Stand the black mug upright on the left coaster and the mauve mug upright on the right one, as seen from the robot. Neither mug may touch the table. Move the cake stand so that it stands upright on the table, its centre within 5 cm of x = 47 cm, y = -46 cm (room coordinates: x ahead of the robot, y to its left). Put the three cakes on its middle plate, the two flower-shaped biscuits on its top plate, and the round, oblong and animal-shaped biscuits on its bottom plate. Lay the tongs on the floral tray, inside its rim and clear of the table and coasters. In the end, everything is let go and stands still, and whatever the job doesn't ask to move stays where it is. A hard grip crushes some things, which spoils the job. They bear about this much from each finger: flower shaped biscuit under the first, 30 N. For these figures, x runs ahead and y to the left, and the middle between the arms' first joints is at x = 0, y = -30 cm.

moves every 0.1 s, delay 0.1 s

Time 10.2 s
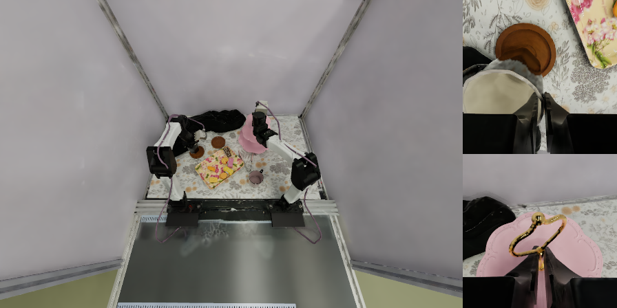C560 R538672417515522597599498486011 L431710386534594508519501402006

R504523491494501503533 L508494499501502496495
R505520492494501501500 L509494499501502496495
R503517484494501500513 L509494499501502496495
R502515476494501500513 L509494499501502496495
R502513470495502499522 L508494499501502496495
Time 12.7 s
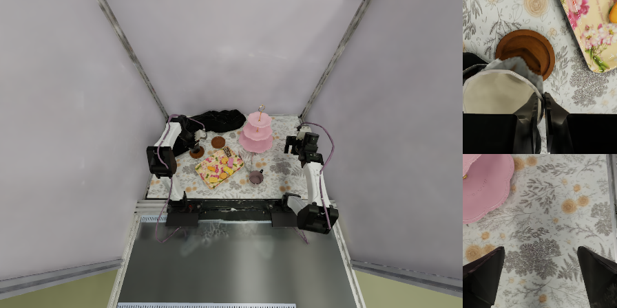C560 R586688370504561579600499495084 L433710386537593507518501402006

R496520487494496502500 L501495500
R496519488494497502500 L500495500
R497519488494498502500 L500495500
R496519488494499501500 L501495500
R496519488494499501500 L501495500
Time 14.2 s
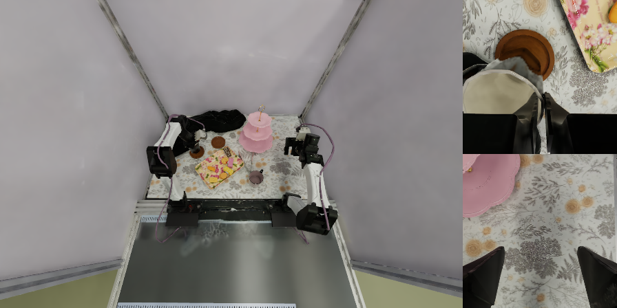C560 R585689370500561579600499500084 L433709386537593507518501402006

R497519489493500501500 L500495500
R499518489494501501500 L500495500
R499518489494501501500 L501496500
R499518489494501501500 L500496501
R499518489494501501500 L500496501
R499518489493501501500 L500497501
R499517490494501501500 L500497501
R500511492496501501500 L501497501
R500508494497501501500 L500497501
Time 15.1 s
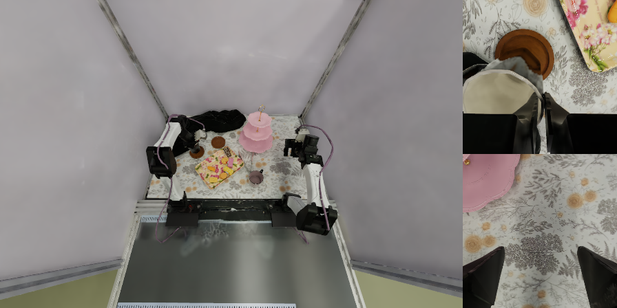C560 R585691368500563578600500500084 L433709385537593507518501402006

R500507495 L500497501
R499506495 L500498501
R499506495 L501498501
R500506495 L501498501
R500506495 L501500501
R500506495 L500501501
R499506496 L501505500
R499506496 L501509499499500500495
R499506496 L501514498
R499506496 L501519497
R499506496 L501521498
R499506496 L501520500499500500495
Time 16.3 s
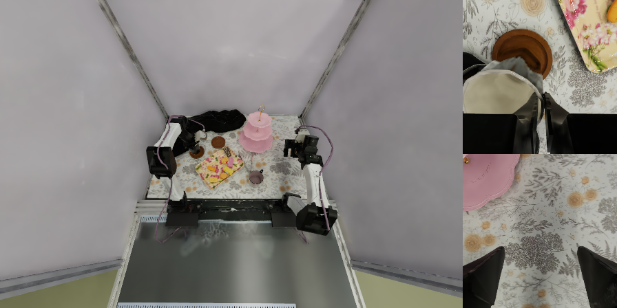C560 R584692368500564577600500500084 L433712384537593506518499402006

R500506496 L501516501
R500505496 L501516501499500501495
R500505496 L501516498
R500505496 L500515497497500501495
R500505497 L500516496496499501495
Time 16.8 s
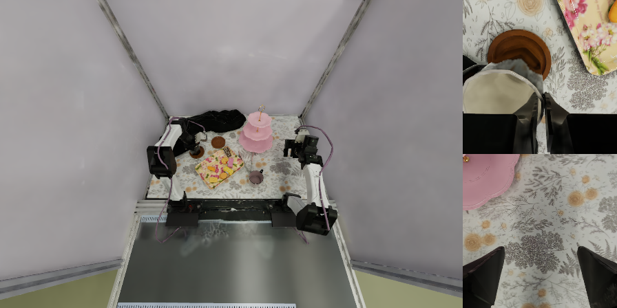C560 R584692368500564577600500500084 L433714384537593506518500402006

R500504497 L500516495495499501495
R499505497 L500515495496499501533
R499504497 L500515495496500501533
R499504497 L500514495496500501529
R500504497 L500514494495500501500
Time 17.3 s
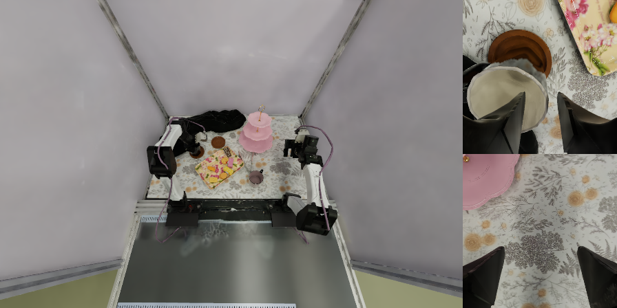C560 R584692368500564577600500500084 L433714384537593507518500402037

R500504497 L500503494495500501500
R500504497 L500491494495500501500
R499504497 L501486493495499501500
R500504497 L502486491495498501500
R500504497 L511486480494493500500
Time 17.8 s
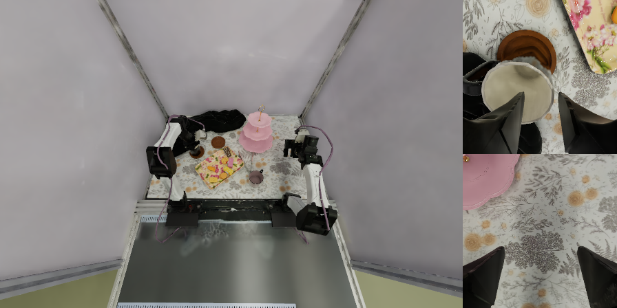C560 R584692368500564577600500500084 L433709386537593509518503402038

R500504497 L520484473494489500500
R499504497 L537482463495483499500
R499504497 L548484454495479499500
R500504497 L555494446494474498505
R500504497 L557499450495470499505
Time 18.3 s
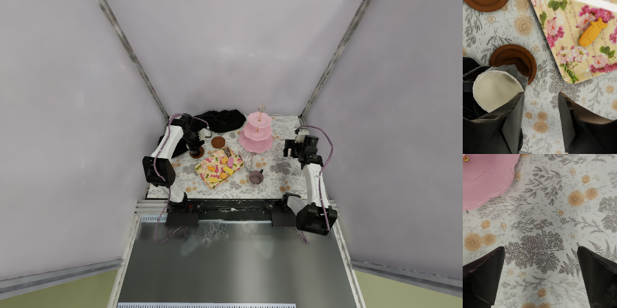C560 R584692368500564577600500500084 L449695373540590516529504404039

R500504497 L556504456496467500506
R499504497 L557505462497465501500
R499504497 L559510469498463501500
R499504497 L561514474499462501500
R500504497 L563521482500460501500
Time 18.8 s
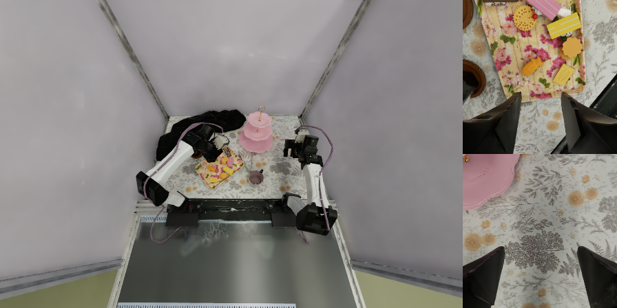C560 R584692368500564577600500500084 L475690352538589524552501415045

R500504497 L566526487501460501500
R500504497 L571529493502459501505
R500504497 L576527497504460500505
R500504497 L577524498507460499505
R500503497 L574524497508460498500
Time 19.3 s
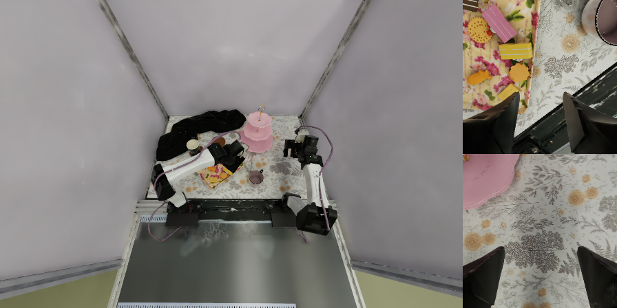C560 R584693368500564577600500500084 L504695341529590533577499436049

R500503498 L561531499508462499500
R500502498 L546539500507464501500
R500502498 L522545506506469503500
R499502498 L508546510506474504500
R499502498 L498539513507481505500
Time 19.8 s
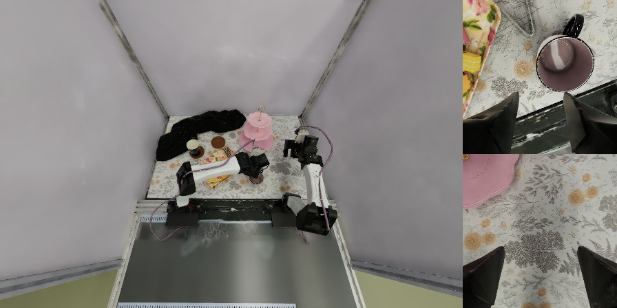C560 R584693367500564576600500500084 L524702336522588543592496462050

R499502498 L496533513507487505500
R500502498 L495532512506492506500
R501502498 L496530511506494507500
R501502498 L496528510506495507500
R500502499 L496527510506496507500
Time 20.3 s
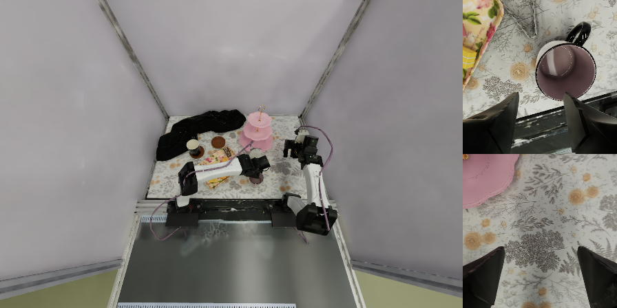C560 R584693367500565576600500500084 L524705337519587546596494471050

R499502499 L496527510505496508500
R499502499 L495527510505496508500
L495527510505497508500
L495526510505497508500
L495526510505497508500
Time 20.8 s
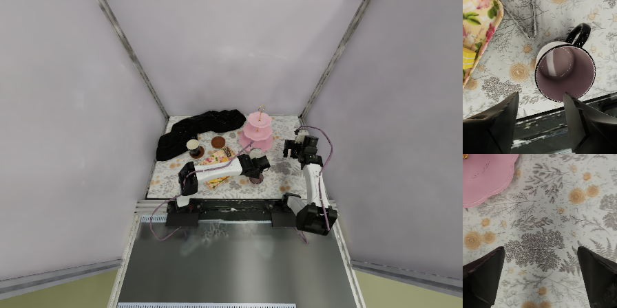C560 R584693367500565576600500500084 L524705337519587546596494472050

L495526510505497508500
L495526509505497508500
L495526510505497508500
L495524509505497507500
L495519508505497506500
L495516507505497505500
L495516507505497505500
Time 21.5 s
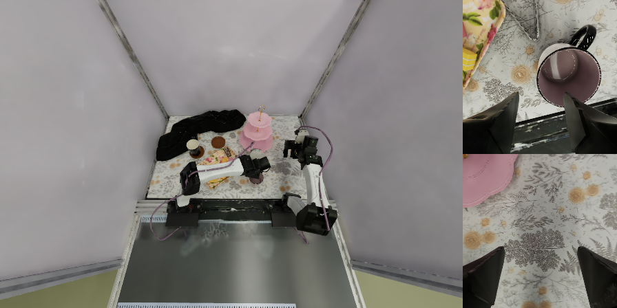C560 R584693367500565576600500500084 L524708337516587547596497472050

L495516507504497505500
L495516507504498505500
L496516507504498505500
L496516507504498505500
L495516507504498505500
L495516507504498505500
L495516507504498505500
L495516506504498505500
L495515507504498505500
L496514506504498505500
L497512505503498504500
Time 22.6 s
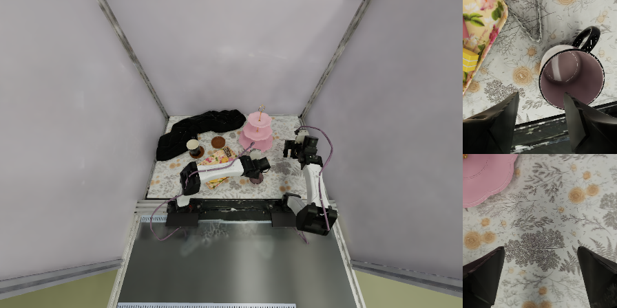C560 R584693367500565576600500500084 L523709338515587548596498473050

L498511505503498504500
L498511504503498504500
L498511504503498503500
L498510504503498503500
L498509504503498503500
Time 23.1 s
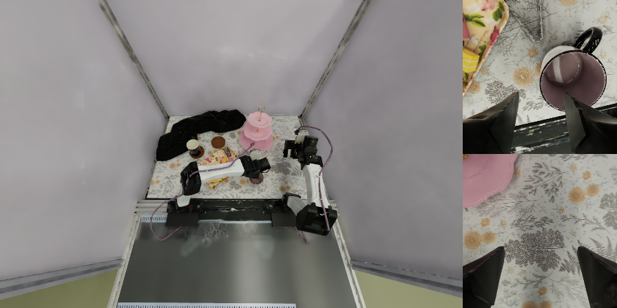C560 R584693367500565576600500500084 L523709338514586548596499473050

L497509504503499503500
L497509504502499503500
L497513505503498504500
L497515505503498504500
L498521506503498505493
L498527506503498505493
L498533506504498505491
L497535506504498505500
L498535506504498504500
L500534507504498503500
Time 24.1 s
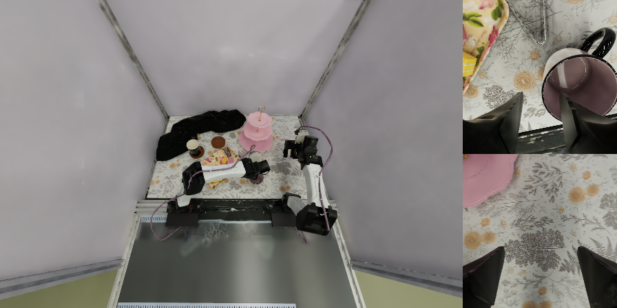C560 R584693367500565576600500500084 L523716339512586549596502474041

L500529506504498503500
L499524506504498502500
L499517505504498502500
L498513505504498502500
L498510505503498502460
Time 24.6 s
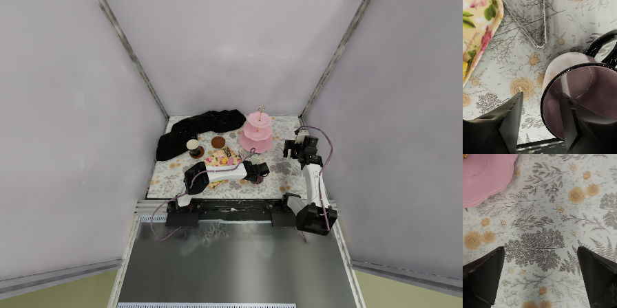C560 R584693367500565576600500500084 L523723339511586550597502474041

L497510504503498503460
L496510504503498503473
L495511503503499504494
L495511503503499504494
L495510503503499504494
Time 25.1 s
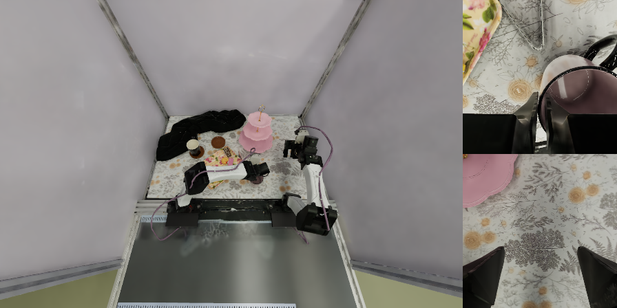C560 R584693367500565576600500500084 L524722339512586550597501475007

L497502504503498503494
L500494505504498501494
L501476507504498500494
L503459508505498499494
L498445515505498498494
L494436523506497497494
L478443537506496498494
L463447548506495499494
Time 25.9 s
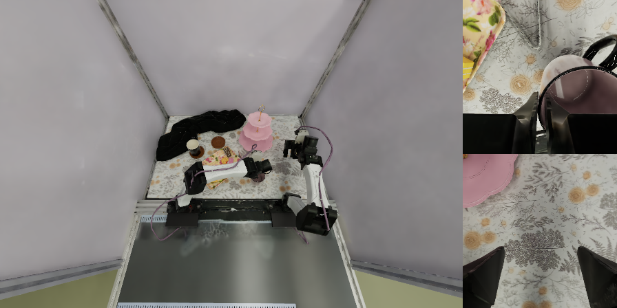C560 R584693367500565576600500500084 L525713340512586550597502475007

L451455562505494498494
L446462568505495497494
R494502500 L445472567504496498494
R488505500499501500500 L446481566504498498494
R471512499498503500500 L452483566504499497494
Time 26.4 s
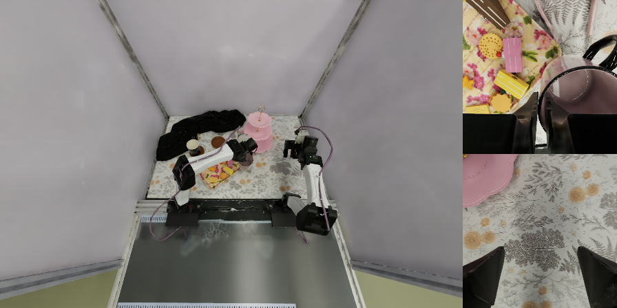C560 R584694367500566575600500499084 L503703365504586552599504486007

R456516500497504500500 L455482567505500495494
R441521501497507500494 L455478569505500494494
R436522504497511500494 L456476570506500494494
R434524508498515500491 L457475571507500494494
R435527510498518501495 L460474574508501494494
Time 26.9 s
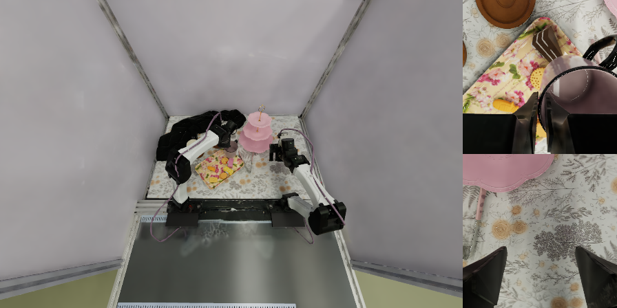C560 R558703364497572569600500505077 L480701387501587550600503493007

R437525512499520501492 L461481575507501495494
R436518515502521502495 L460489574506500497494
R442510521506520504494 L464500566506500498494
R450513521506518504500 L468508557505499498494
R470517519505516504500 L478517543505500498494
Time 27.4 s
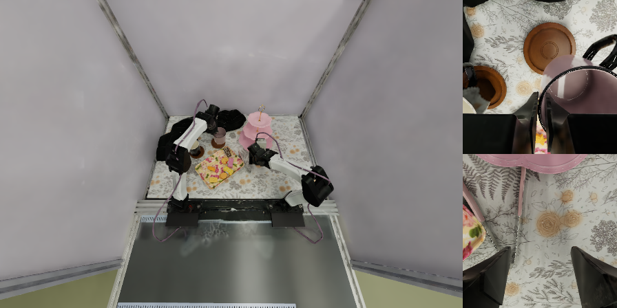C560 R534719364509579560600496491067 L462702410499586551600501500007

R482517518505512503500 L487520537506500497494
R489508517506509503500 L498518529508500497494
R491500516507506503500 L503519522508500496494
R493496513506504502500 L503515517507500497494
R495494511506502501500 L503509516507500497494
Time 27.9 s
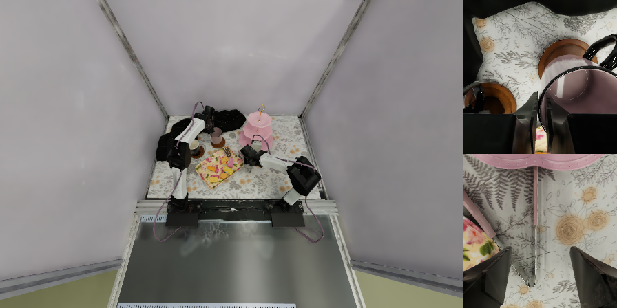C560 R531726367512580559598498482067 L458711415498587550600501501007

R496494509505502500500 L504500517508500497494
R498495508504502500500 L504496518508500497494
R498495507504502499500 L503494516507500497494
R499495507503502499500 L503494514506500498494
R499495506503502499500 L502495513506500498494
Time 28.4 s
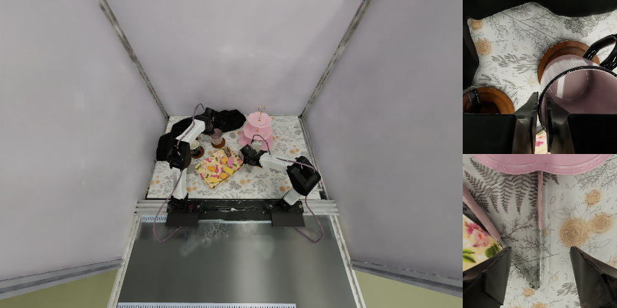C560 R530726368511579560598500482067 L458714416499586551600501501007

R499495506503502499500 L502495513506500498494
R499495506503502499500 L502495513506500498494
R499495506503501499500 L502495513506500498494
R499495506503501499500 L502495513505500498494
R499496506503501499500 L502495512505500498494
R498496506503501499500 L501496509504500498494
R498496506503501499500 L501497508503500499494
